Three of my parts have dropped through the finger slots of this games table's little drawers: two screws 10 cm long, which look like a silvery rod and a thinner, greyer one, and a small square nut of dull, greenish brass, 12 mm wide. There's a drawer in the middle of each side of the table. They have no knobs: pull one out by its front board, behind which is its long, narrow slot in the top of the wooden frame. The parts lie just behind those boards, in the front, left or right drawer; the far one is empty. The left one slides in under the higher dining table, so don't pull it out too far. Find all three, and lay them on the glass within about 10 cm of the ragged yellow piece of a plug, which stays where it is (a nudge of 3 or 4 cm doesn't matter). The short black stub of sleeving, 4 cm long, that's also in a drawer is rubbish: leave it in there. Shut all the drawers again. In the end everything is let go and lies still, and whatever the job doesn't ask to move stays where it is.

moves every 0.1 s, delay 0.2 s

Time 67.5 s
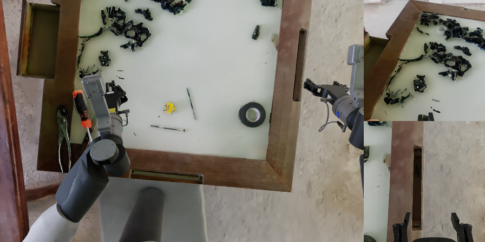C592 R603719275504591542600500491070e600637170 L457729273489572569599500516010e416691166

L532500488500518500491
L532500488500518500491
L532500488500518500491
L527507489500515501491
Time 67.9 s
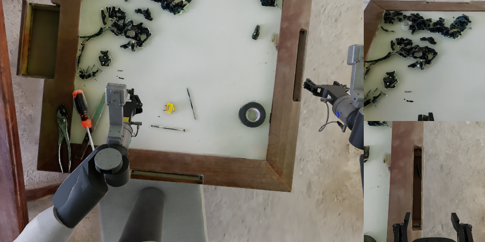C592 R603719275504591542600500491070e600637170 L471730268508572569599500489010e411690166

L521511492500510501491
L515511494500507501491
L510512496500504500491
L505513498
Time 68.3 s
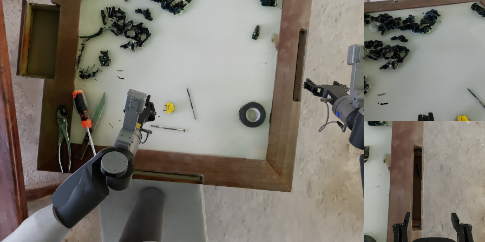C592 R603719275504591542600500491070e600637170 L483732264521572566595500470010e408689169

L502513498
L502510499
L502506499
L502506499
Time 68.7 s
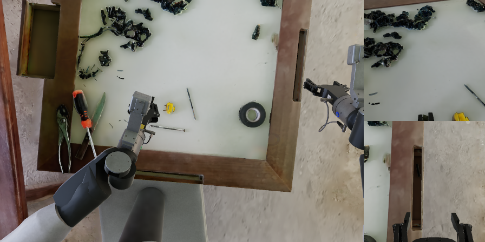C592 R603719275504591542600500491070e600637170 L484736264522572566595500469010e408689169

L502507499
L502508499
L501506499
L501502500499500500514
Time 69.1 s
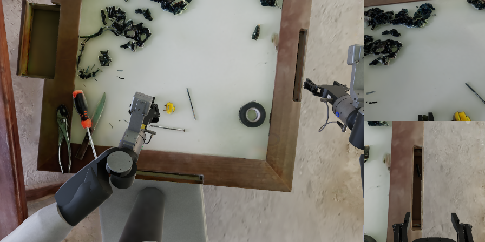C592 R603719275504591542600500491070e600637170 L484739264522572566595500469010e408689169

L501500500500500500514
L501499500500500500511
L500499500
hold
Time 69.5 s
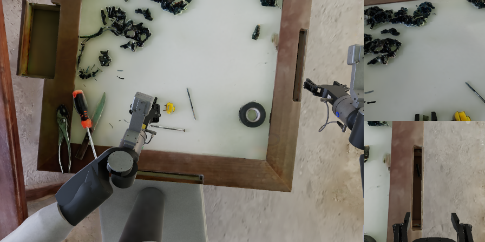C592 R603719275504591542600500491070e600637170 L484739264522572566595500469021e408689169

hold
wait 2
L499485500
L498470501500499500500
L486472506502494500500
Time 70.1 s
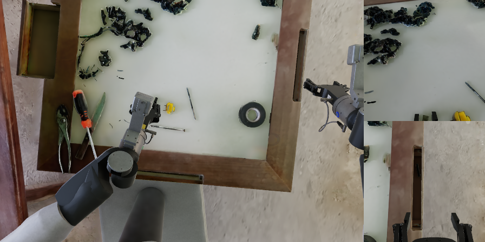C592 R603719275504591542600500491070e600637170 L484738263521572566595500469022e408689169

L475483509503489500500
L469495509503487500500
L467500509503487500500
L465502509502487501500
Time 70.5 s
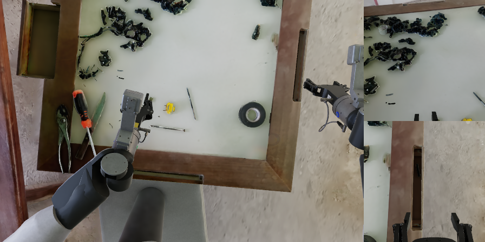C592 R603719275504591542600500491070e600637170 L477729266514570570598502479022e409690168

L465502510502487501500
L465502510503487501500
L465503510503486501500
L465503509503486501500e506503493
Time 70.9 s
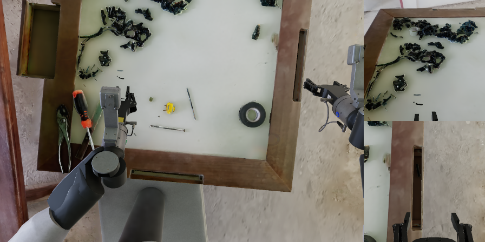C592 R603719275504591542600500491070e600637170 L461729271498566575600503500022e408690165

L466502509503487501500
L466503509502487500500
L466502510502487500500
L466501510503487501500
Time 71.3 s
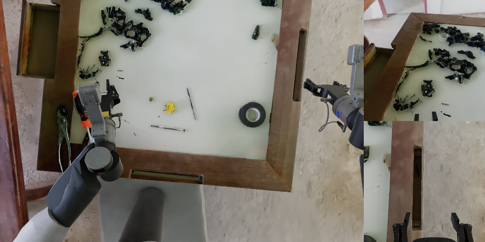C592 R603719275504591542600500491070e600637170 L447729275482563576598504520022e410691163

L466500511503486501500
L466501511503486501500e511501502
L466500511503487501500e512501503
L466503509502487500500
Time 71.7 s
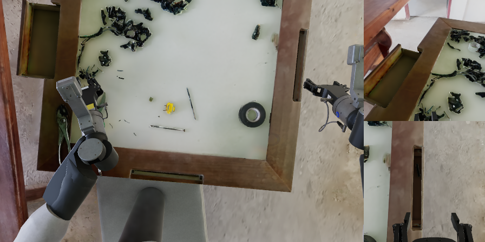C592 R603719275504591542600500491070e600637170 L434729279468560574593504536022e411691164

L466502510503486501500
L466500511503486501500
L467500511503487501500
L465500511503487501500
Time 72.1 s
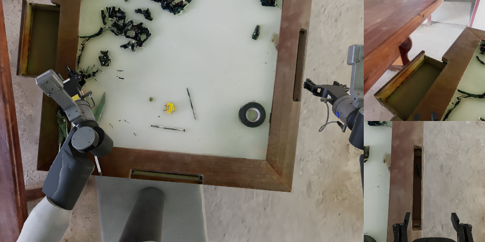C592 R603719275504591542600500491070e600637170 L420729283454556569584503554022e415691167

L466501510503487501500
L466501511503487501500
L467501512503488501500
L468503515502491501500
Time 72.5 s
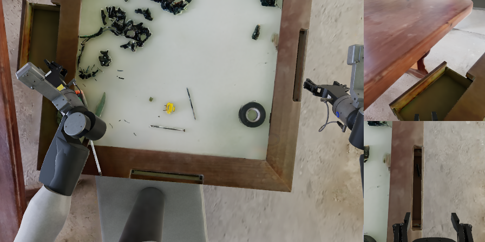C592 R603719275504591542600500491070e600637170 L406729287441552561573502569022e417689173

L469507517501493500500
L471510519501496500500
L473511520
L473513520
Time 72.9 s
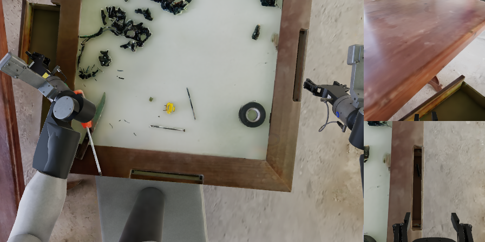C592 R603719275504591542600500491070e600637170 L393731293434550555564500577022e417686181

L472513520
L476512518
L480511515
L483511514
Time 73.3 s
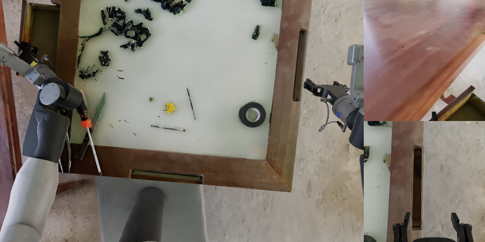C592 R603719275504591542600500491070e600637170 L383737301433550555564500577022e416680190

L483511513
L496506507499502500500
L509501501498504499500
L518501498497509498500
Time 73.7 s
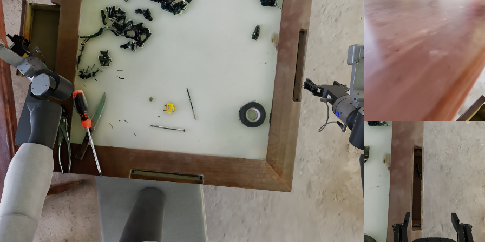C592 R603719275504591542600500491070e600637170 L377741307434550555564500577022e417675198

L521502496496512498500
L523503495495514497500e477513477
L525504496494516497500e476509480
L523503496494517499500
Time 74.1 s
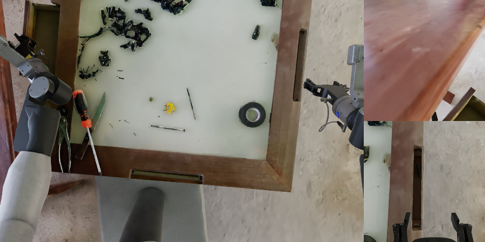C592 R603719275504591542600500491070e600637170 L385740307445556562575500566022e412679191

L523503496494516498500
L514503496496510499500
L511503496497508500500
L514503497496509499500
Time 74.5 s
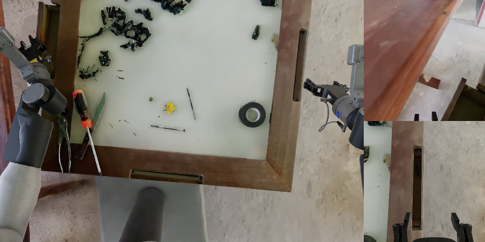C592 R603719275504591542600500491070e600637170 L392740306459561567587503550022e405681186

L515503497496509499500
L510503498497507500500
L508503498498506500500
L509503497497506499500
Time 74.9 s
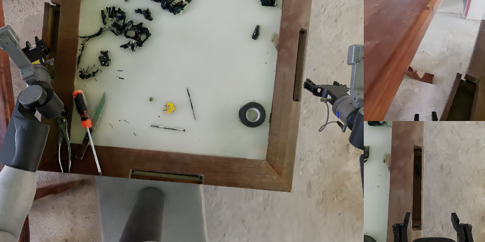C592 R603719275504591542600500491070e600637170 L397740306466564569591504541022e402681184

L510503497497506499500
L510503498498506500500
L509503498498506500500
L507503498498504500500
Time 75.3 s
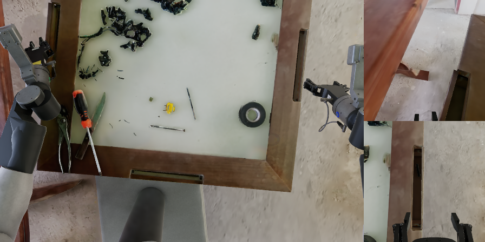C592 R603719275504591542600500491070e600637170 L399741305472567569594505533022e400681183

L503502498
L503502498
L503502498
L503503498
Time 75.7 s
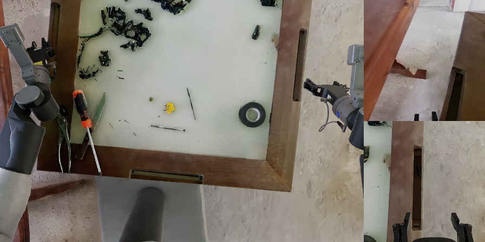C592 R603719275504591542600500491070e600637170 L401741305475568569595506530022e399681183

L502503499
L502503499
L502503499
L502502499
L502502499
L502502499
L502502499
L502502499
L502502499
L501492499
L499483499
L511479500
L520480500
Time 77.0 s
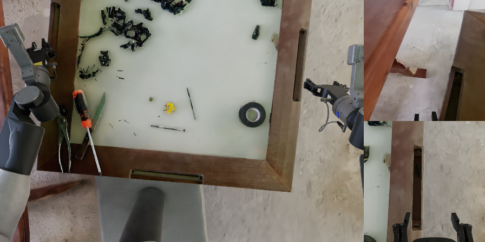C592 R603719275504591542600500491070e600637170 L401739304475568569596506529022e399681183

L528482499
L527482499
L525477500501499499540
L524474500501499499540
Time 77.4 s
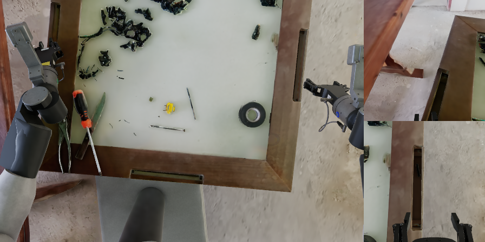C592 R603719275504591542600500491070e600637170 L410733304475568569596506529022e402682183

L520469501501499500535
L517467501501500500516
L508477503502499500506
L500489503
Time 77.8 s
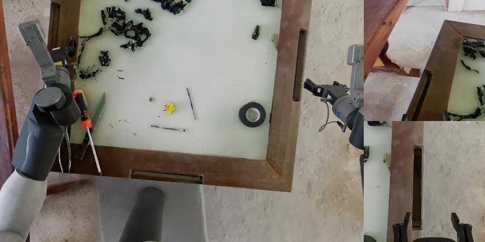C592 R603719275504591542600500491070e600637170 L420724302476569568596506528066e406683184

L495496502
L495496502
L495496502
L495496502
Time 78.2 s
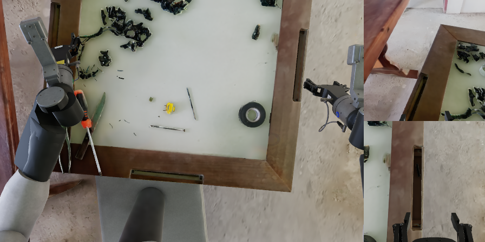C592 R603719275504591542600500491070e600637170 L423721303476569569596505528069e408683184

L496497502
L498498501
L498499500
hold
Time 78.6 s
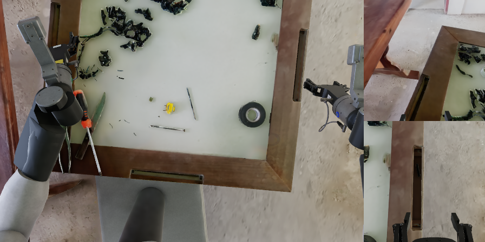C592 R603719275504591542600500491070e600637170 L422720303475568569595505529069e408683185

hold
hold
hold
hold
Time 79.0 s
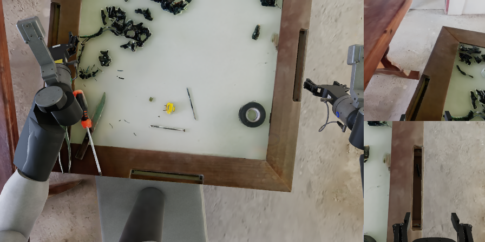C592 R603719275504591542600500491070e600637170 L421720303475568569595505529069e408683185

hold
hold
hold
hold
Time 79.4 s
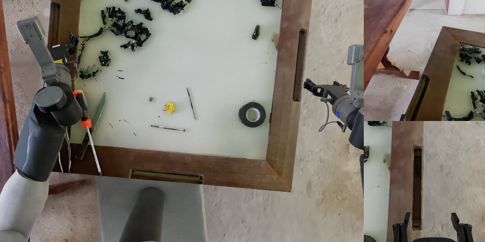C592 R603719275504591542600500491070e600637170 L421720303475568569595505529069e408683184

hold
hold
hold
hold
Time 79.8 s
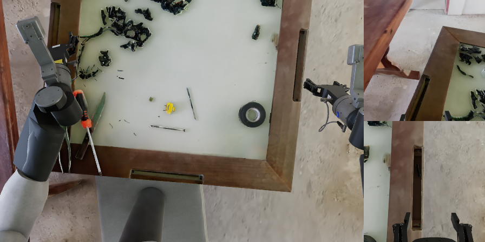C592 R603719275504591542600500491070e600637170 L421720303475568569595505529069e408683184

hold
hold
hold
hold
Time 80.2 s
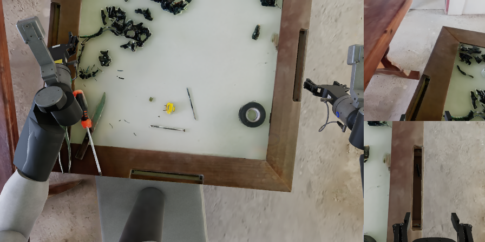C592 R603719275504591542600500491070e600637170 L421720303475568569595505529069e408683184

done
